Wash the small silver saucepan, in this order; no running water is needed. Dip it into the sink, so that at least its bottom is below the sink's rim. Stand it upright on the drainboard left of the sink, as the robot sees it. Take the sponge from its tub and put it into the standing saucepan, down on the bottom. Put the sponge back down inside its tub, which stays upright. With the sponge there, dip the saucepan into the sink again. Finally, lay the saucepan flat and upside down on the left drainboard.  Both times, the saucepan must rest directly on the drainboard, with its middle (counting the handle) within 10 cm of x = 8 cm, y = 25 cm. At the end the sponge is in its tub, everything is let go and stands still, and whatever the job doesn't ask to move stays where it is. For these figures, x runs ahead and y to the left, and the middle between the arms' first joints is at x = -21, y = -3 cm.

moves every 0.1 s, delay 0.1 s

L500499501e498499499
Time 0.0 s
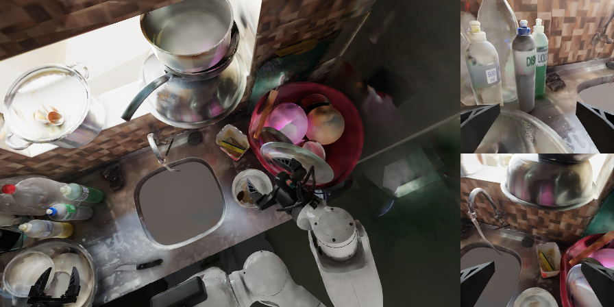C575 R521679284451559564578498562090e576669174 L356744213498529596600499503090e426758132

L500495503498502502500e493497496
L501491507496505505500e485493492
L502486511495507508500e477489489
L504484515494509510500e472485487
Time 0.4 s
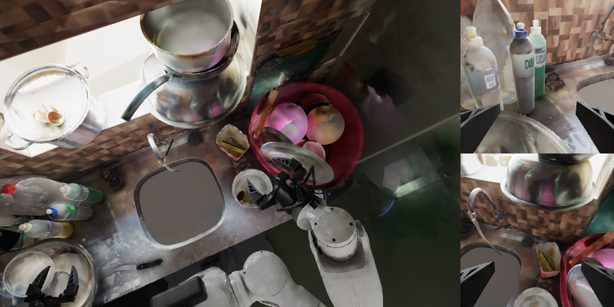C575 R521679284451559564578498562090e576669174 L356740215501532595600504498090e420755129

L507482518492511511500e465480485
L511481522491513513500e459474486
L516481526490515514500e455469488
L522484529489517514500e452464491
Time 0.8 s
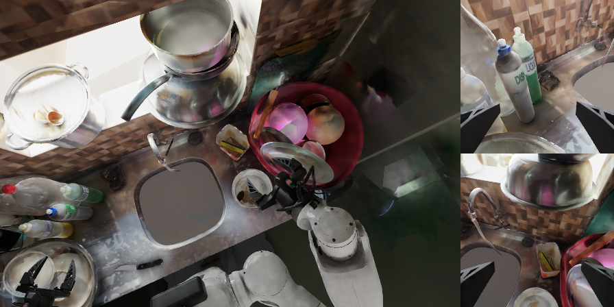C575 R521679284451559564578498562090e576669174 L359734222509542590597518482090e408747125

L528487531488518514500e450460496
L534492532487520514500e450456502
L540497531487521514500e450453508
L544503528487522514500e453451514
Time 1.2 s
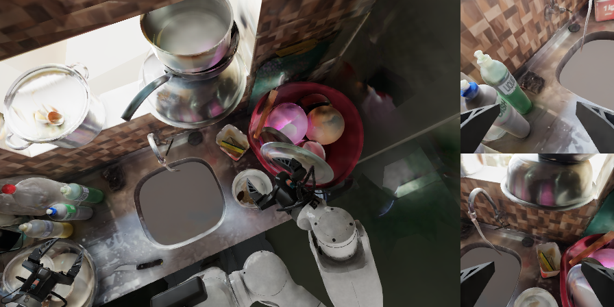C575 R521679284451559564578498562090e576669174 L371728235521558579584531455090e388731124

L549508525486523513500e456450521
L552513520486523512500e460451528
L553518515487522511500e465454533
L553521509487522510500e470457537
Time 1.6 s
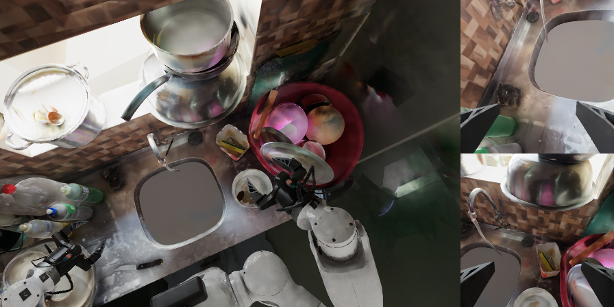C575 R521679284451559564578498562090e576669174 L390731244530575559559534427090e372712133

L551523503487521508500e475461540
L548524499488520507500e480465541
L543523495489518507500e485470540
L539522492490516506500e489475538
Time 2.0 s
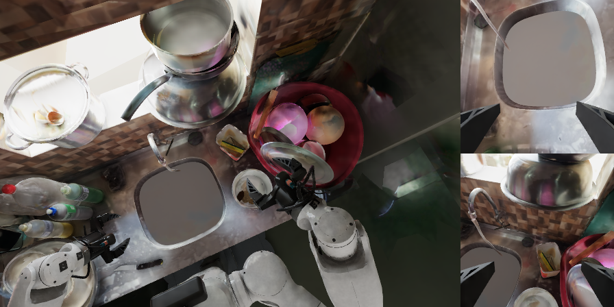C575 R521679284451559564578498562090e576669174 L412741245535588533529523407090e362697150

L532518491492514505500e493479533
L525514491494511504500e496484527
L518511492495508503500e497489520
L511507494497505501500e499494513
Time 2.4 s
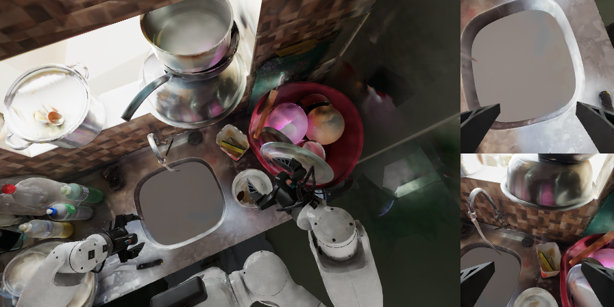C575 R521679284451559564578498562090e576669174 L421747242534592521514517402090e359690160

L505503498e499498505
L502501499
hold
hold
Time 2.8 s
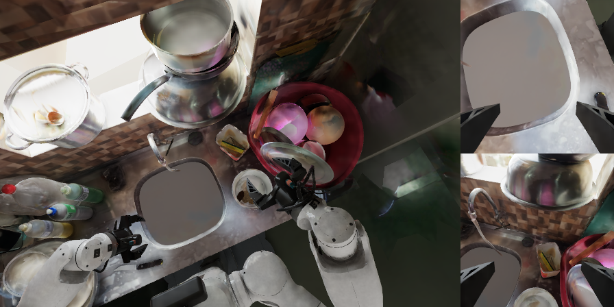C575 R521679284451559564578498562090e576669174 L423748241534592518511515402090e359689163

hold
L501500502e500498504
L505499506e500495509
L509498511500502500500e500490518
L514497516500503500500e500486526
L519497521501503500500e502483533
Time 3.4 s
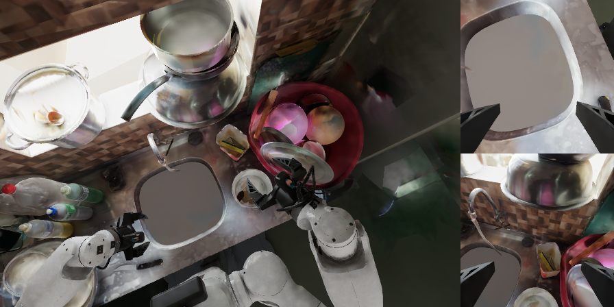C575 R521679284451559564578498562090e576669174 L426747244535592518510515402090e359686167

L525497524501503500500e505480539
L531498526500504500500e509478545
L537499528500504500500e513478551
L543501529501504500500e519478554
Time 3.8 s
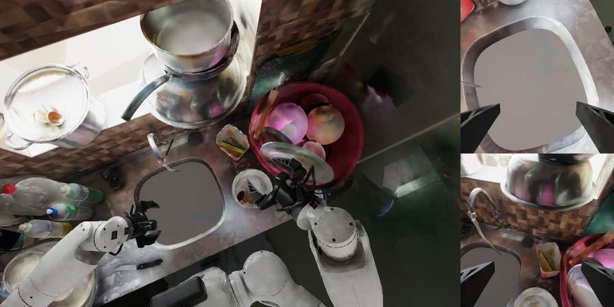C575 R521679284451559564578498562090e576669174 L438746254537591517506517402090e362678183

L549504527501504500500e525479555
L554506524500504500500e532481556
L558509521500504500500e538484556
L562512517500504501500e544487554
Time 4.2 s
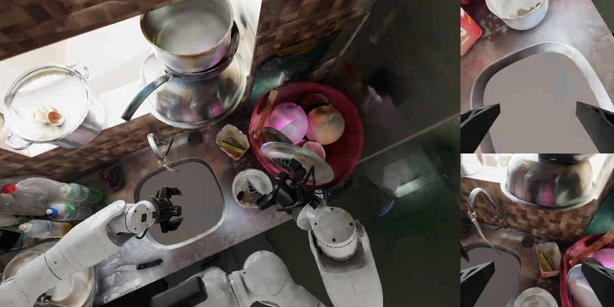C575 R521679284451559564578498562090e576669174 L458747265539591517502518402090e373670205

L564515512500504502500e549490551
L565517507500503502500e552494546
L564519501500503501500e554497540
L562520495499503501500e554500534
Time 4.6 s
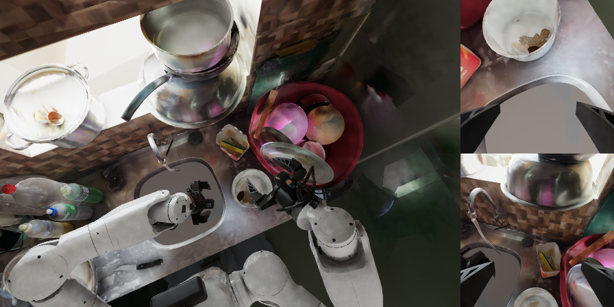C575 R521679284451559564578498562090e576669174 L484753270538591517499518402090e392667224

L558521492500503502500e553502528
L552521489500503502500e551504522
L546520486500502502500e545505517
L539517486500502502500e539506512
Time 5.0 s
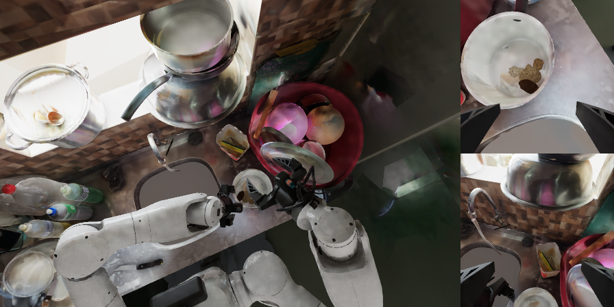C575 R521679284451559564578498562090e576669174 L506760267537592516496518402090e412667235

L531514486e532506508
L522511490e524504505
L513507494e515503503
L505503498e507502501
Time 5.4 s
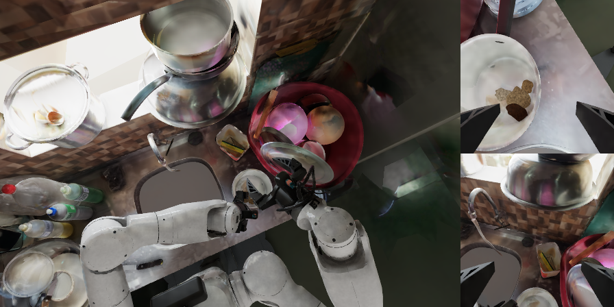C575 R521679284451559564578498562090e576669174 L518766262536592515494518402090e424669238

hold
hold
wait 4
L504505501500500501489
L507510502500499501489
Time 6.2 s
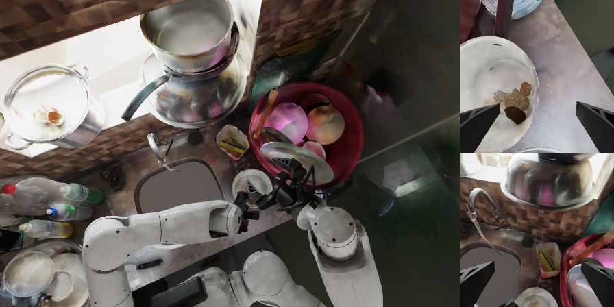C575 R521679284451559564578498562090e576669174 L518766262536592515494518402088e425670238

L505509501500499500494
L504509501500499500481
L506511502500499500482e511501501
L507513501500499500490e513503501
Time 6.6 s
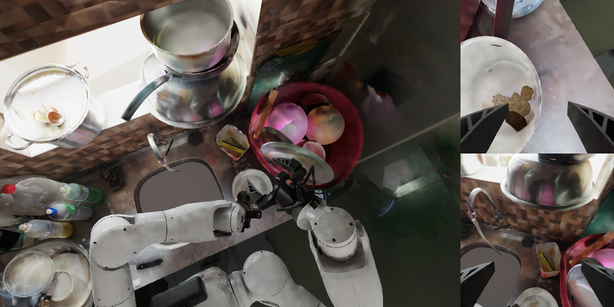C575 R521679284451559564578498562090e576669174 L521770263536592515495518402068e428672239

L505512503
L506511502500499500482
L507512502499499500482
L507512501499499500489
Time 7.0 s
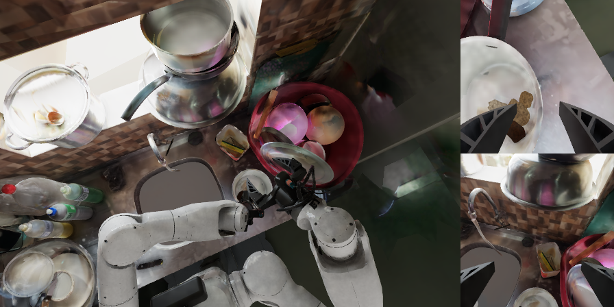C575 R521679284451559564578498562090e576669174 L523775264535592516497518402050e432674240

L506511501
L504507500
L504506501500499500490
L505507502500499500490
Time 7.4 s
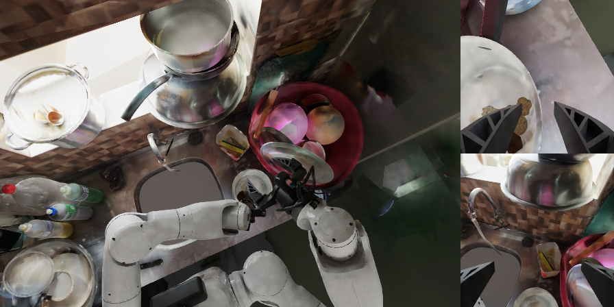C575 R521679284451559564578498562090e576669174 L525779265535592516498518402040e436677241

L504508501500500501494
L504507501
L502504500500500500465
L500501499500500500465
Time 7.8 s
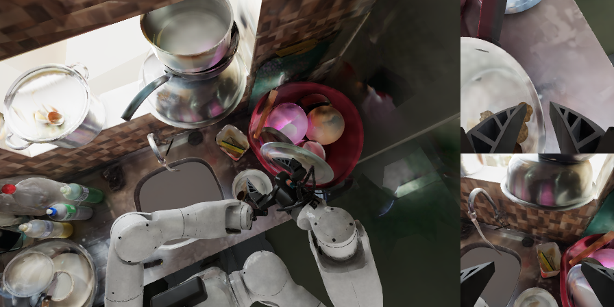C575 R521679284451559564578498562090e576669174 L527781265534592517498518402027e437679241

L500500500500500500480
L499500499500500500492
L499500499500500500492
L500500499500500500492
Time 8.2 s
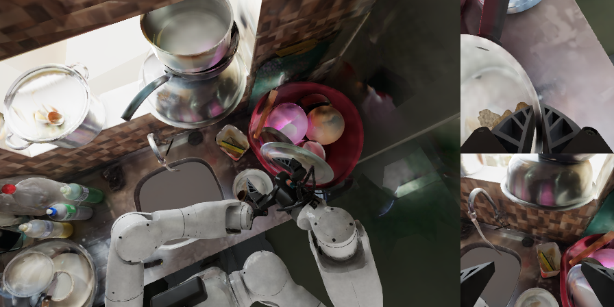C575 R521679284451559564578498562090e576669174 L527781266535592517499518402009e437679241

L498494499
L496489498
L497489500
L495489500
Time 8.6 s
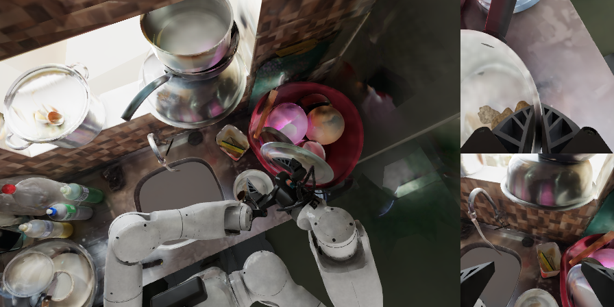C575 R521679284451559564578498562090e576669174 L526779265534592516499518402008e436677241

L492488498
L494490500
L498494502
L500497502
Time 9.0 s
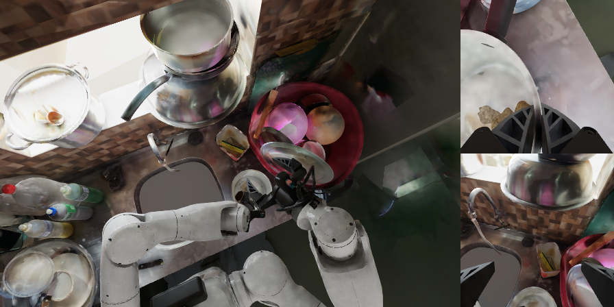C575 R521679284451559564578498562090e576669174 L524776263534593516499518402008e433675240

L500498502
L500498502
L500498501
hold
hold
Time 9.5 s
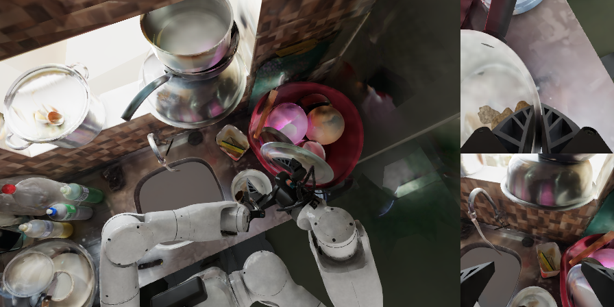C575 R521679284451559564578498562090e576669174 L524776264535592517499518402008e433675240

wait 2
L494500501e496498499
L476499502500498501492e484492497
L454498503501495502492e469484493
L438496500501493501492e457478487
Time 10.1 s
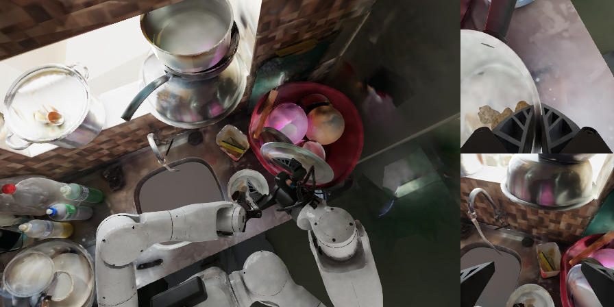C575 R521679284451559564578498562090e576669174 L518775264534593517500518402008e428672239

L432494493500492501492e451475481
L433492487500491500492e451476476
L443491483500491499492e455480474
L456492482499493499492e464485477
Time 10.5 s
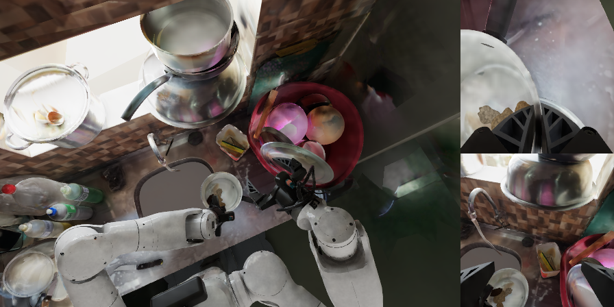C575 R521679284451559564578498562090e576669174 L489773259531593522513519403008e410663232

L475494487500495499492e478491484
L490497496e491496493
L498500499
hold
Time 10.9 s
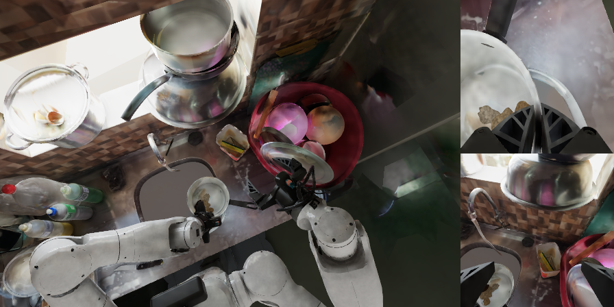C575 R521679284451559564578498562090e576669174 L483771256531592523517519403008e402660227

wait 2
L493503502e497500499
L478510507501499501492e491500495
L457520509502497502492e483500491
L441527506502497502492e476501486
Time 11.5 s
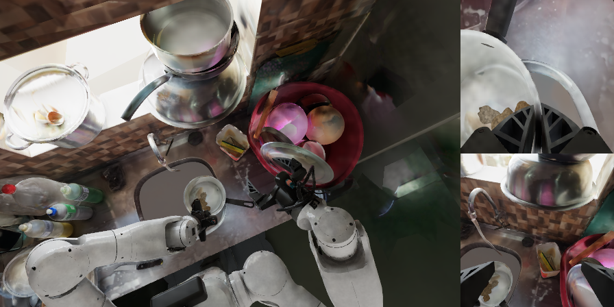C575 R521679284451559564578498562090e576669174 L478774258530592525518520404008e400660225

L432530497501497502492e472501482
L431530486500496501492e471502479
L438528475498497500492e472503478
L450524469496498499493e476504480
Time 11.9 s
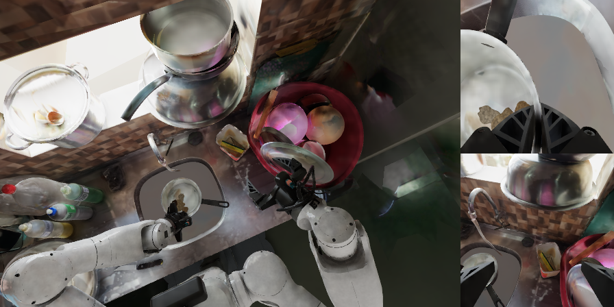C575 R521679284451559564578498562090e576669174 L452785256528592528520523405008e389661219

L466518471496498498492e482503484
L480510480497498498492e489502489
L492504491e495501495
L498501498
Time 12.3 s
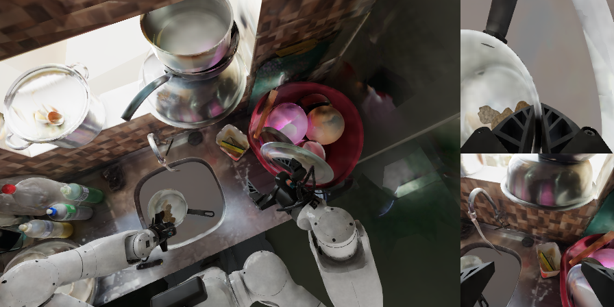C575 R521679284451559564578498562090e576669174 L440792247530592524523518404008e383662213

hold
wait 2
L496496499e501494496
L486484498500499501492e502480482
L476469499500497502492e504467466
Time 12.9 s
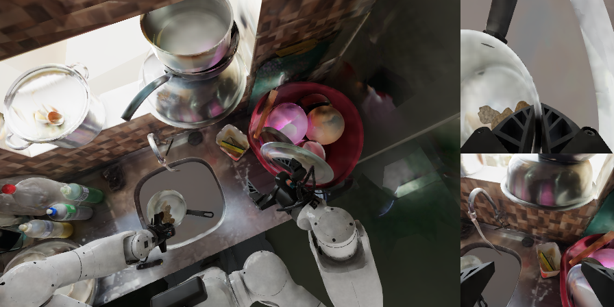C575 R521679284451559564578498562090e576669174 L438790245530592524523517404008e383660210

L474460499501496501492e506462455
L479461500502497500492e507467454
L487472500502498500492e506479467
L494487502e503491485
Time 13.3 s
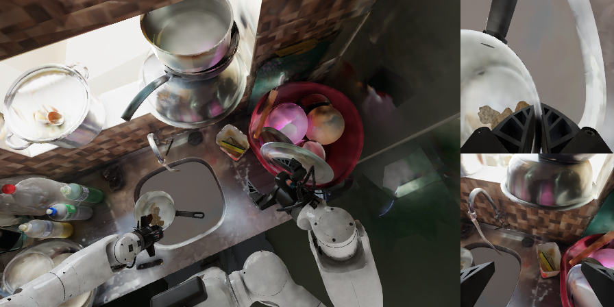C575 R521679284451559564578498562090e576669174 L430777244529593524526517405008e384648196

L498496501
hold
hold
hold
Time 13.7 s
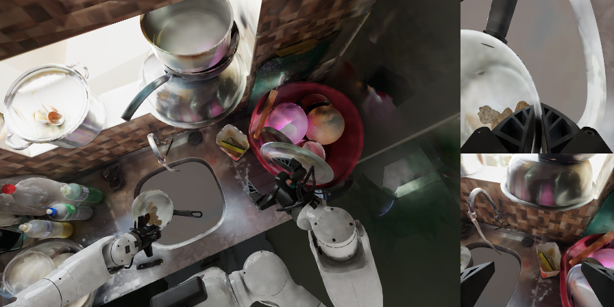C575 R521679284451559564578498562090e576669174 L429775244528592525527518405008e385646193

hold
L496500500501499500492e500500498
L487501500e499499495
L474501500501498501492e498498490
L462501499502496502492e498497485
L454501494502496501492e498496481
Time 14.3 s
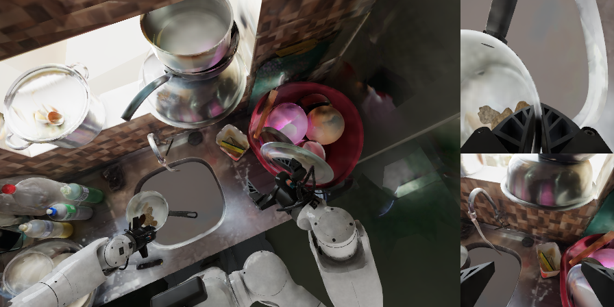C575 R521679284451559564578498562090e576669174 L423776243528592527528519406008e385646190

L450502487501496501492e498496478
L448502482501495502493e498497477
L453502477500496501492e498498477
L459502473499497500492e499498478
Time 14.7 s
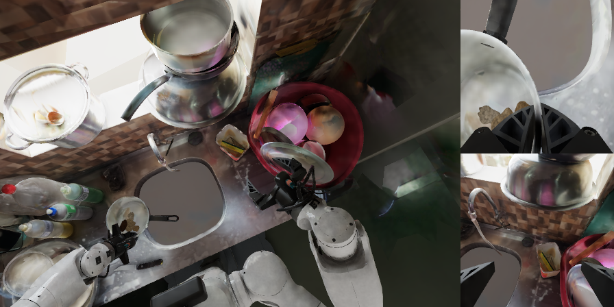C575 R521679284451559564578498562090e576669174 L404777237526592529532520408008e384644182

L466501474499497500492e499499481
L475501478499498500492e500499485
L485500487e500500491
L493500495e500500496
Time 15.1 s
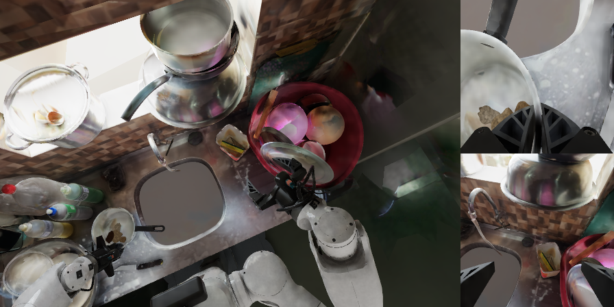C575 R521679284451559564578498562090e576669174 L393777227526592528535518408008e383644175

L497500500
hold
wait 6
L500503500500498500492
L500506500500496500492
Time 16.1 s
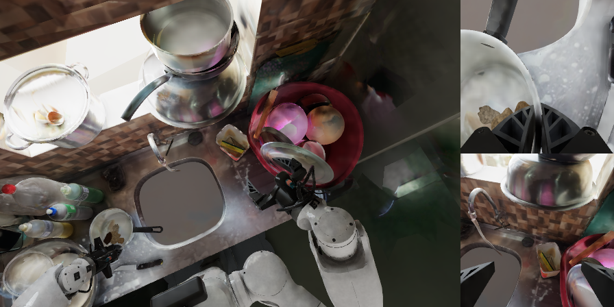C575 R521679284451559564578498562090e576669174 L391778226526592529535519408008e383644174

L501505499
L502505498499498499492
L501506499499498499492
L501506500500497500492
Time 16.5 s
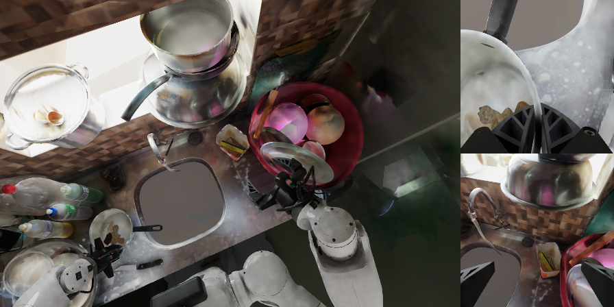C575 R521679284451559564578498562090e576669174 L391780226525592529539518410008e382645175

L501503501500498500536
L503501499500500499536
L502500499500500500527
L500500499500500500508
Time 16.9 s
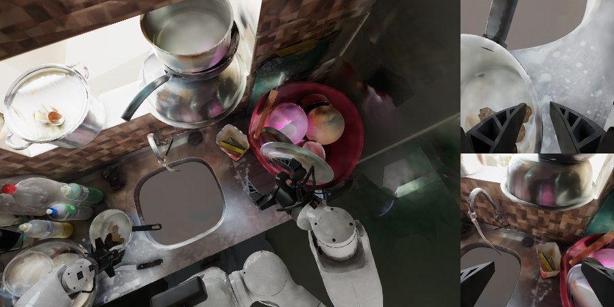C575 R521679284451559564578498562090e576669174 L391781226524592530541519411038e381646175

hold
hold
hold
L499496498
L498492497
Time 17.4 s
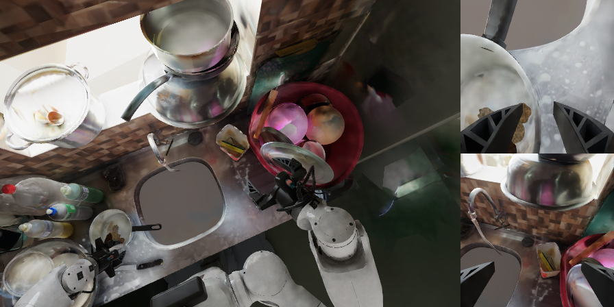C575 R521679284451559564578498562090e576669174 L391780226524592530541518411043e382646174

L498489497
L497489497
L498494498
L499498500
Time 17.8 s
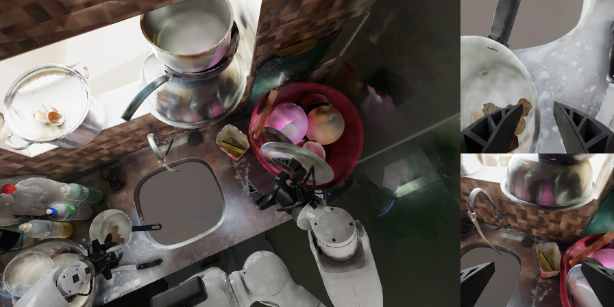C575 R521679284451559564578498562090e576669174 L390777225524592530540518410043e384643173

hold
hold
L499498500e502499499
L493492499499499499500e504497493
L484483499499497498500e506496484
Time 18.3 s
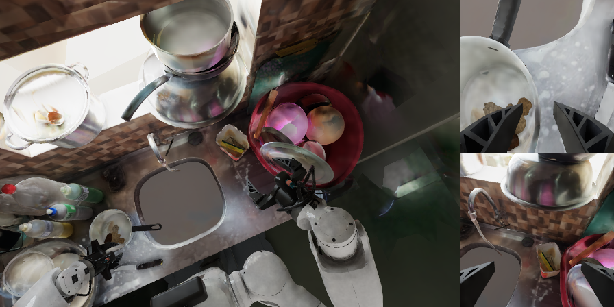C575 R521679284451559564578498562090e576669174 L390775224525592529541517410043e385643170

L476474500500496497500e508495476
L473466498501496496500e510496471
L472460496503497496500e512497467
L472456493504498495500e512499464
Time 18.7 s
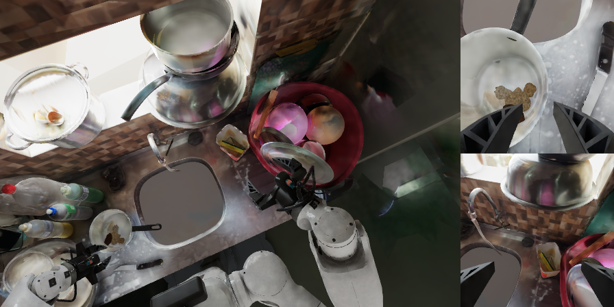C575 R521679284451559564578498562090e576669174 L382765222530591529545513412043e388641162

L474455489504498495500e512502464
L476456486505499496500e512504465
L480460484506501497500e511505468
L484467485505501498500e509506473
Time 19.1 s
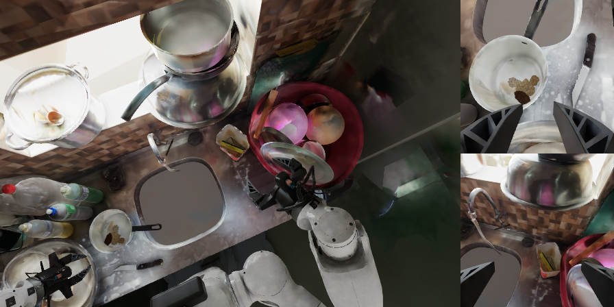C575 R521679284451559564578498562090e576669174 L372746215537587533546514412043e393642148

L488475487504501498500e507506480
L493485492503500499500e504504488
L496494497e502502494
L499498500
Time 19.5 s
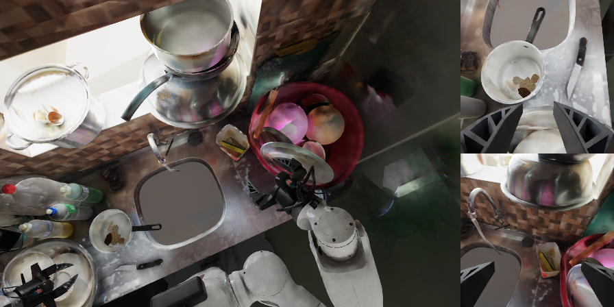C575 R521679284451559564578498562090e576669174 L369739211539585536546516413043e395644142

hold
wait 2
R500502502500500499500e500498501
R499507507499500496500e499491506
R497514514498500492500e497482512
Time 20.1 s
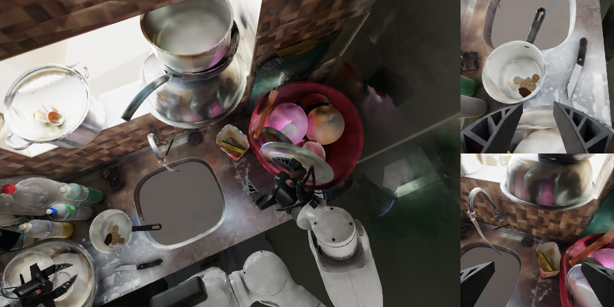C575 R521680285451559564578497562090e576668175 L369739211539585536546516413043e395644142

R494520520498499489500e495474519
R493527524497499486500e493468526
R491535527496498484500e491465534
R488541528496495483500e488464541
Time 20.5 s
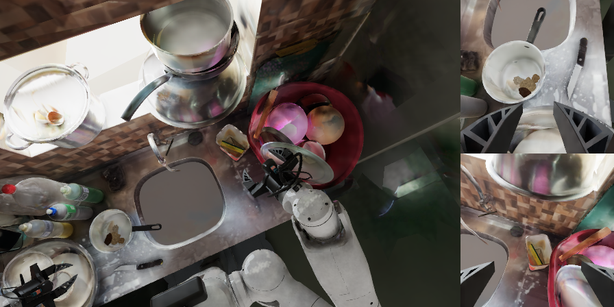C575 R520689294462568562577485562090e573657183 L369739211539585536546516413043e395644142

R485546527495494483500e486466546
R483551525495493483500e484469551
R481554521495491485500e482474554
R480557517495491487500e482480555
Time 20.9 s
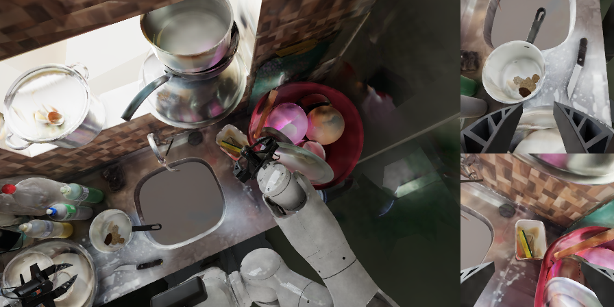C575 R514707306475579556566472570090e568644202 L369739211539585536546516413043e395644142

R481557512495491488500e482487555
R480557507494490490500e482492553
R481553503494491493500e483497549
R483547500495492495500e486501542
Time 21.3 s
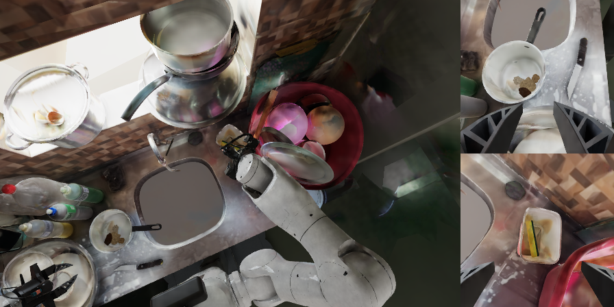C575 R506732311482587546550468580090e560639225 L369739211539585536546516413043e395644142

R486538498497493496500e489504534
R490528497498495497500e492504525
R493517497498497499500e495503515
R496507498e498501507
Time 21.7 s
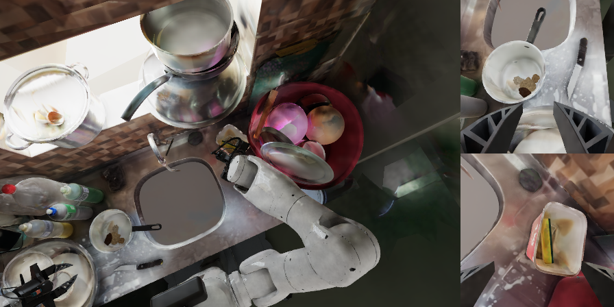C575 R502744310483589542543468585090e556640235 L369739211539585536546516413043e395644142

R499502500
hold
hold
hold
R499503507498499500460
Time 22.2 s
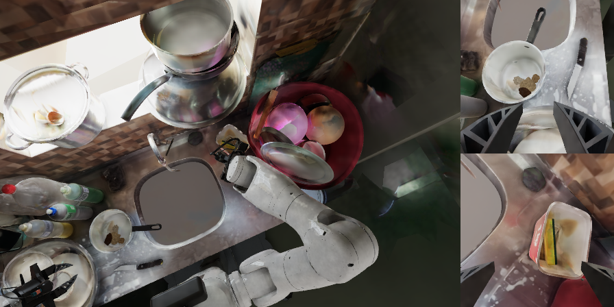C575 R502744310482589542542469585090e556640237 L369739211539585536546516413043e395644142

R499505513497498500460
R499506519496497501460
R499508521495497501477
R499508524495497501489
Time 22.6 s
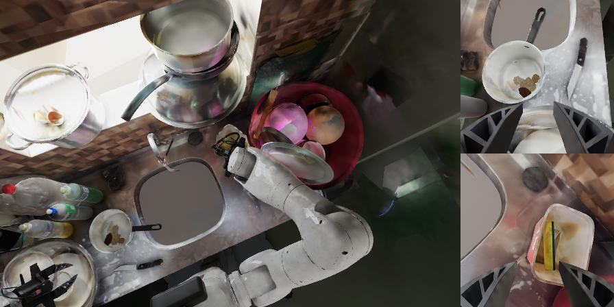C575 R501747315480591536539473588039e554642242 L369739211539585536546516413043e395644142

R499508524495497501500
R499508524495497501500
R499509523495497500500
R500512523496497500500
